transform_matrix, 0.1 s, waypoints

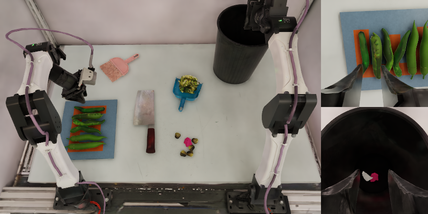R 584 -307 310, 88 0 -48, 0 -100 -1, 41. L 352 323 149, -1 -57 -82, -100 0 1, 26. Camera -174 6 968, 51 3 -86, 2 -100 -2
right matrix: 0.481 -0.004 0.877 0.584 -0.007 -1.000 -0.001 -0.307 0.877 -0.005 -0.481 0.310; gripper: 0.041
left matrix: 0.011 -1.000 -0.008 0.352 -0.819 -0.004 -0.573 0.323 0.573 0.013 -0.819 0.149; gripper: 0.026

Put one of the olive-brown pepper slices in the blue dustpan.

right matrix: 0.515 -0.010 0.857 0.543 -0.005 -1.000 -0.008 -0.296 0.857 0.000 -0.515 0.331; gripper: 0.042
left matrix: 0.012 -1.000 -0.008 0.351 -0.816 -0.005 -0.577 0.323 0.577 0.013 -0.816 0.148
